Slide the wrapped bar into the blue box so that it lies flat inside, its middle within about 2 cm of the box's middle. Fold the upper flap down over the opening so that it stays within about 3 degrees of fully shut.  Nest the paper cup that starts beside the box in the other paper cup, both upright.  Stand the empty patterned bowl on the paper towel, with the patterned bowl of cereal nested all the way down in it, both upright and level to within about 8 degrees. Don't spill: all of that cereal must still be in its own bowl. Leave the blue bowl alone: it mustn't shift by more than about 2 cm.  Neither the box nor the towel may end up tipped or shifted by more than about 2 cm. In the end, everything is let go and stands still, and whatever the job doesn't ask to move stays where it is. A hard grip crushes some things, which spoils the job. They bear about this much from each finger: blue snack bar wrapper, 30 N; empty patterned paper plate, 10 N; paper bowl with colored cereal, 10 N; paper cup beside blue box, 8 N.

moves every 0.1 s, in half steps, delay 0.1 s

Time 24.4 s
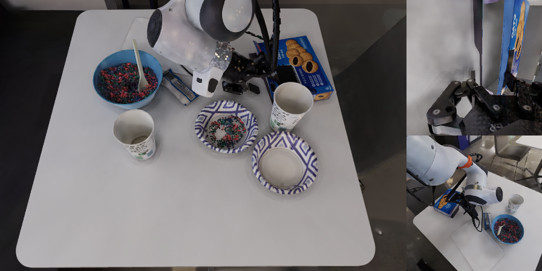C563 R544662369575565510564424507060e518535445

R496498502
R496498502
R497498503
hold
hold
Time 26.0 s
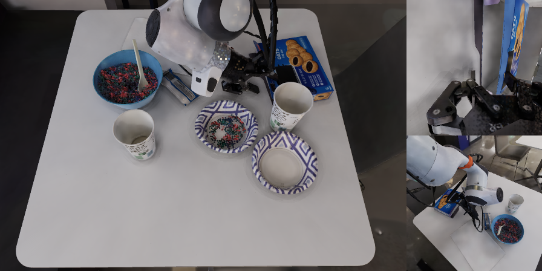C563 R544661369576564510564423509060e517534446

R489418507506514505529
R487408515514526512526
R486404520519536518516
R501424524519542524507
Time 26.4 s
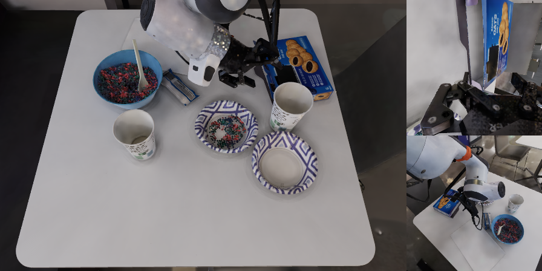C563 R542650368576565507565424503086e518526449

R517442527519546527500
R535466530521550528500
R548482527522552526500
R552492525521554525500
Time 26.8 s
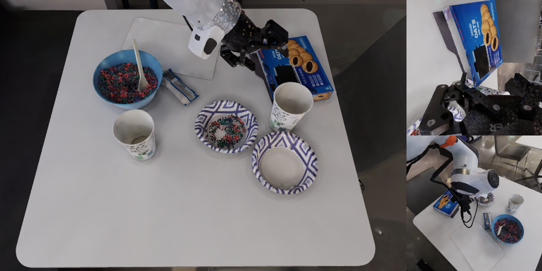C563 R544642371568573499572433483089e523513457

R552496522519554524500
R550498518519554524500
R547496516518554523500
R547494513516556524500
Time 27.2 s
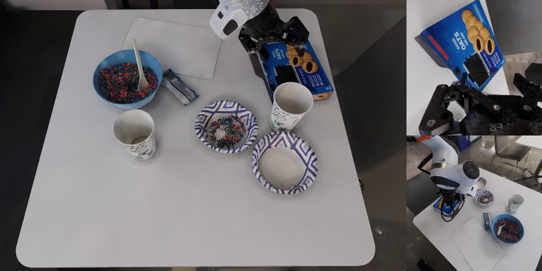C563 R553642374557582493574445461089e531506462

R547494513516556524500
R548494514518556523500
R548496514518554523500
R545498514519552524500
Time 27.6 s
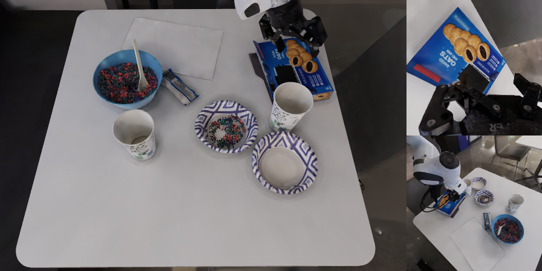C563 R561642376545588489567458439089e539503467

R544500513518552525500
R545502512518552525500
R548504511517552527500
R551508511515552526500
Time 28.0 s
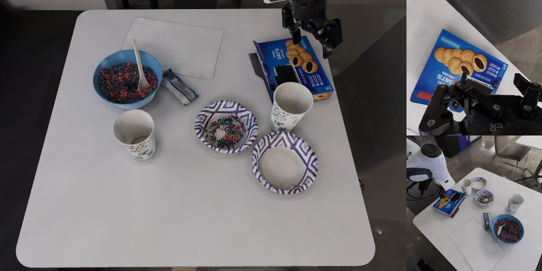C563 R570642379532594489555472422089e547502471

R552512510515552526500
R553522508515552526500
R554532504515552528500
R558542502515550528500
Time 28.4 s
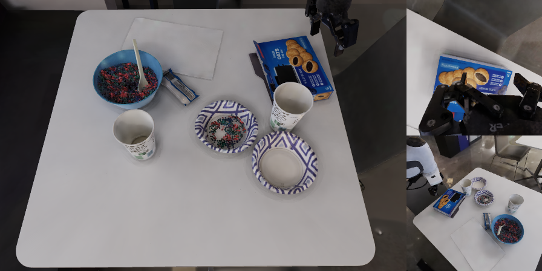C563 R579643384519598492538485409089e557502475

R564548496517550527500
R557562491514544524500
R547574484512538523500
R526586478509528518500
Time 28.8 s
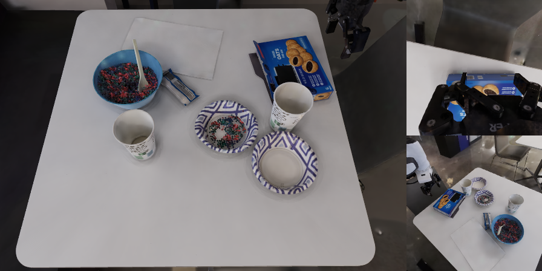C563 R588649388507600498518497402089e567508477

R509594474504518514500
R500588472501510508500
R502580473499508504500
R509556474497506500500
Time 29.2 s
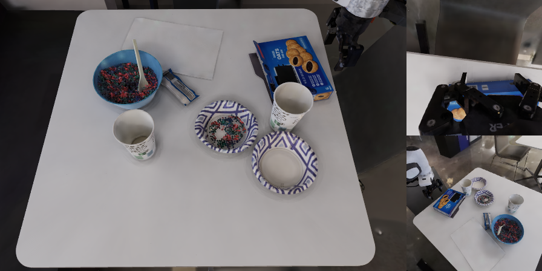C563 R588661388499600502511502401089e574516473

R516534472497508497500
R519518474495506496500
R521508475495506496500
R508508475495506496500
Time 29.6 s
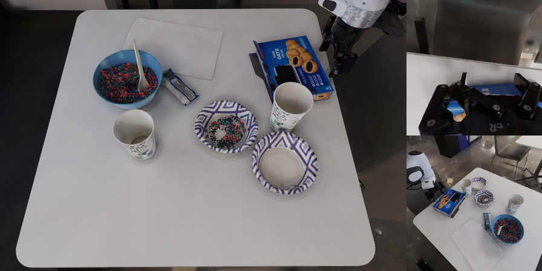C563 R587665388498600502511502401089e576520471

R493508474495506496500
R476510475497506497500
R465510476
R475508479
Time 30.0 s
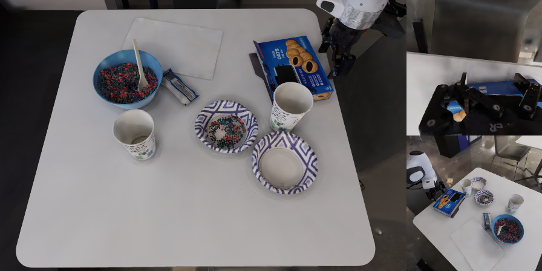C563 R585665386499600501509501400089e575521470

R479508482
R483506486
R486506488
R489506491
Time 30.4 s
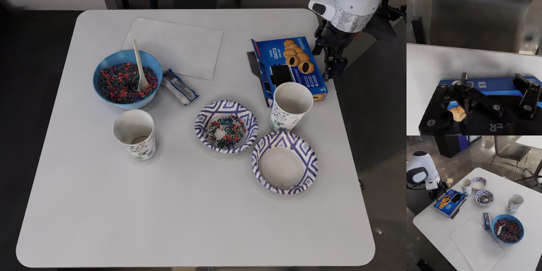C563 R581666384499600501508502400089e573521469

R489506491
R486506491
R485506493
R482506493
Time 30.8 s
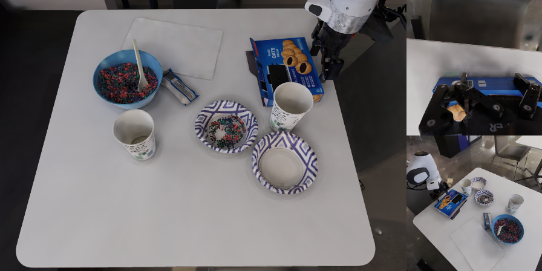C563 R578666383499600501508502400089e572521468

R487506494
R493506496
R498506496
R503506497
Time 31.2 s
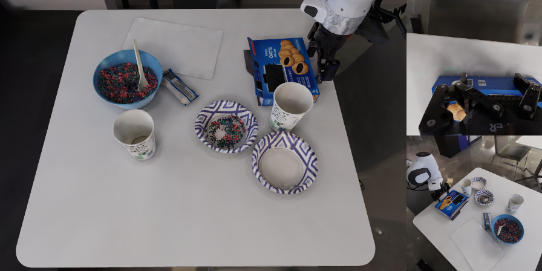C563 R576666383499600501508501400089e572521467

R501504498
R501504498
hold
hold
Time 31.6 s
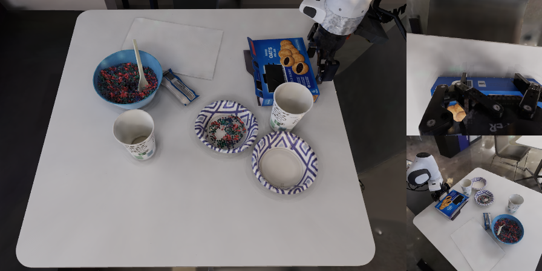C563 R576666383500600500508501400089e572521467

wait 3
R510480501
R520462501
R523438498496492507500
R522418495492486516500
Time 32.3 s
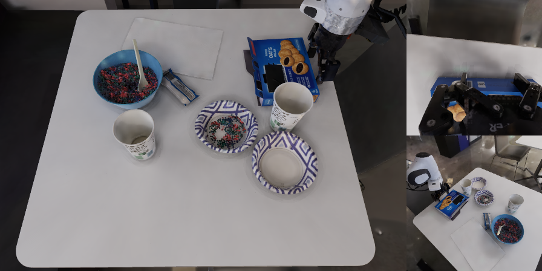C563 R577666382500600500509500400089e572520468

R511410496488480527500
R499414502486476535500
R486428504485476540500
R479438500484474541500
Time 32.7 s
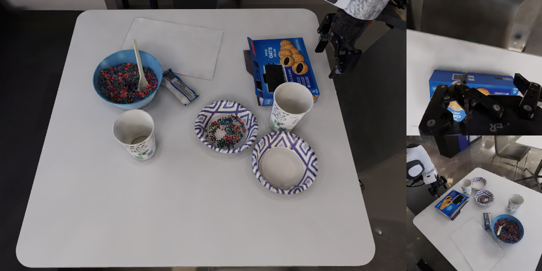C563 R580655379490599492521494402089e576517475

R471450491482474540500
R469460482481474541500
R463470472478474542500
R463478464477472543500
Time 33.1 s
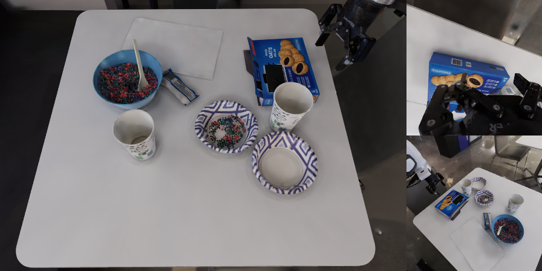C563 R579649378475595482536492407089e582517482

R465486458476472545500
R466488456476472545500
R467488452474472543500
R469488450474470543500
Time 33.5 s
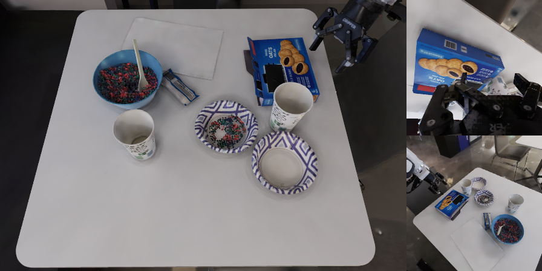C563 R574648373462587469551491414089e589523487

R468488447473470545500
R467488446473470545500
R468492447474472541500
R471496450478476536500
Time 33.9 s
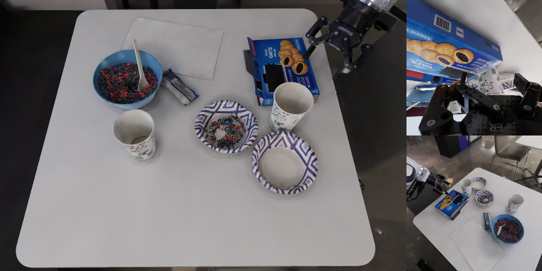C563 R570649367453576454565494424089e597534491

R475496455480480530500
R481494461484484526500
R493488468487488518500
R500486472488490514500
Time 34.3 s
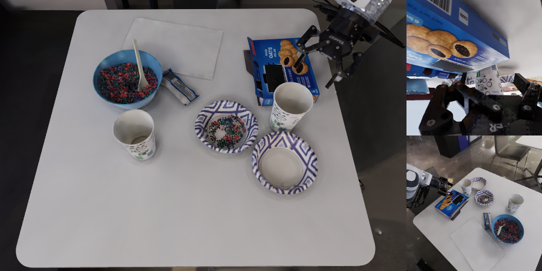C563 R565651362449566445572498431089e601545492

R502486473490492512500
R502488473490492512500
R501490474490492512500
R501492474490492512500
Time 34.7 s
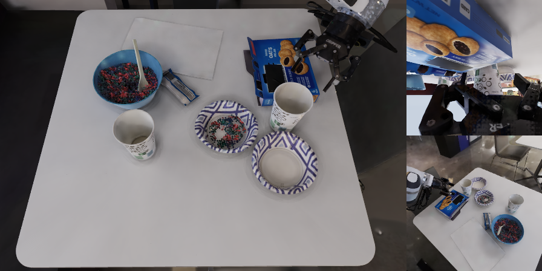C563 R563652360448563442574499433089e602549493

R504490477491492511500
R508488481492494509500
R510484485492496506500
R513482487493498505500
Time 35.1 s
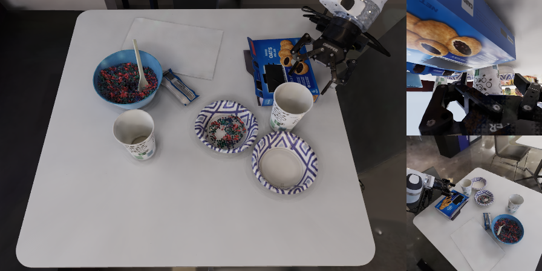C563 R562653359448560439576500435089e602553493

R513482487495498503500
R512482489495498503500
R509486492
R505492497
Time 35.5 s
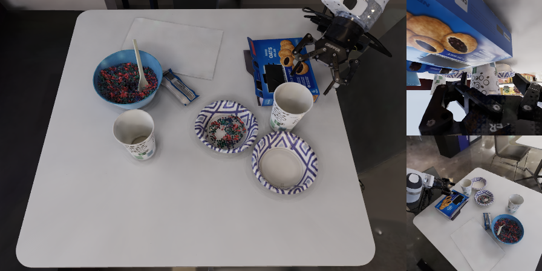C563 R563651357448559438577499436089e603553493

hold
hold
hold
hold
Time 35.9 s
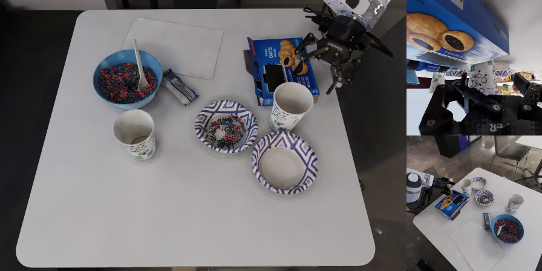C563 R564651357448557437577499436089e603554494

hold
hold
hold
hold
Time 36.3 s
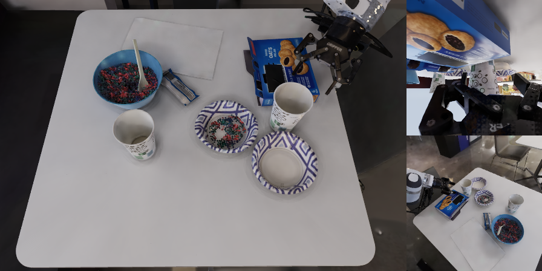C563 R564651357448557437577500436089e603554493

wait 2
R484506484
R469512469
R455516452
R448520438
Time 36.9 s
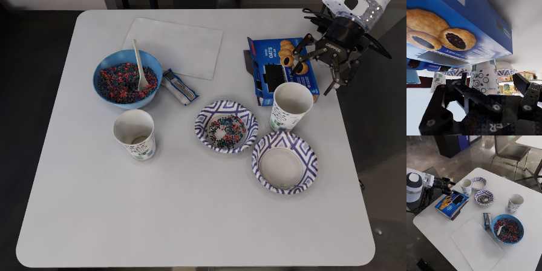C563 R562651356447557437576500435089e602555492

R463518448
R470518449503494500500
R479518454503492500500
R483518457504492498500
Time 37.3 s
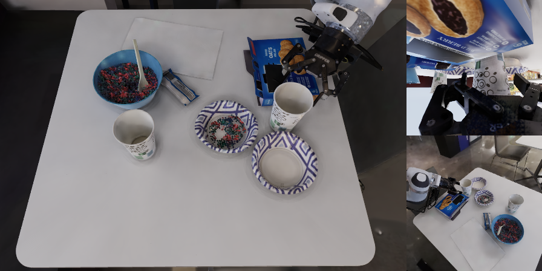C563 R554652349445556438574500433089e600557485

R485518462504492498500
R487518466504492498500
R489518470504492498500
R494518476504492498500
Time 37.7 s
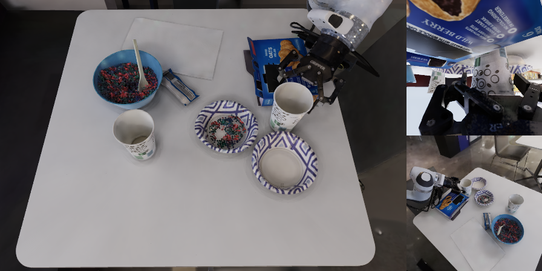C563 R551652345445556438574500433089e597558481

R494518479503492497500
R495518481503492497500
R494516479503492497500
R494516479504494498500
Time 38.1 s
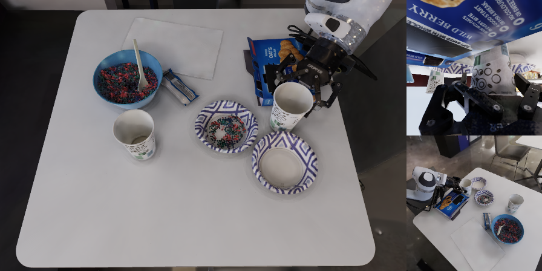C563 R549652342445556438575500433089e596559479

R497516482504494498500
R500516487505494497500
R502516491505494497500
R502516494504494498500
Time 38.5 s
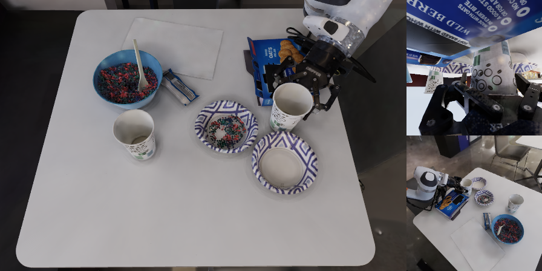C563 R548652341445556438575500433089e595560478

R504516495504494498500
R503516497504494498500
R503514497503494497500
R501508496
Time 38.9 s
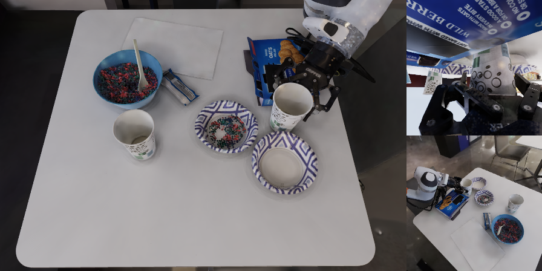C563 R549653340445556438575501434089e595560477

R500504497
hold
hold
R503498503
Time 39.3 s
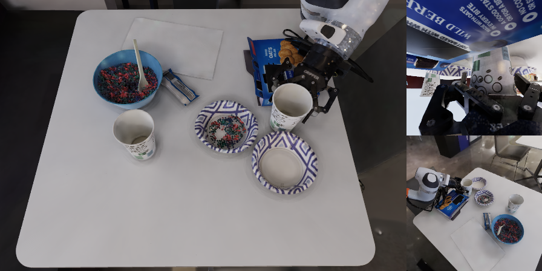C563 R548654340447557437577501436089e594560476

R503498503
R502498504
R500498503
R500498503
R500498503
R500498503
R500498503500500500494
R500498503500500500494
R500484503500500500495
R500472503
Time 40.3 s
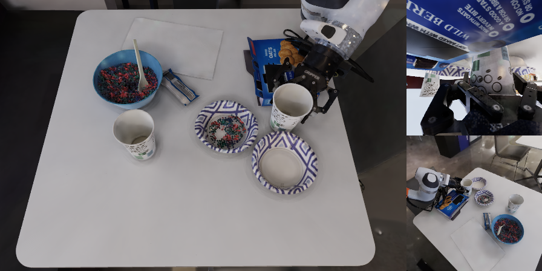C563 R549654340447557437577500436082e594560476

R499458504
R496448505
R495434506
R492424509
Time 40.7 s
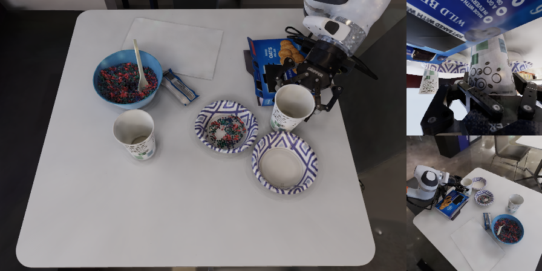C563 R549650339448557437577500436082e594557476

R494422510
R493424512
R493448515
R492468516
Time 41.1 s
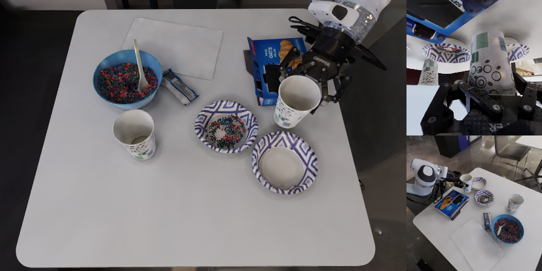C563 R550640338449557436578499437082e595551478

R490484515
R490490512
R491492511
R494490508
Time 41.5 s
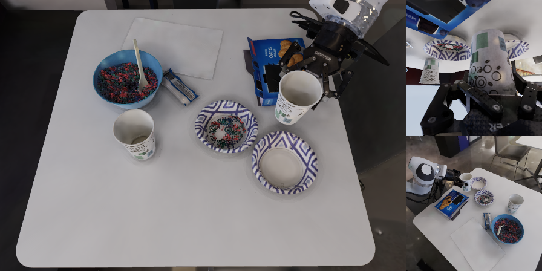C563 R549638339449558436577499437082e595548478

R495490506
R496490505
R497492503
R499496502
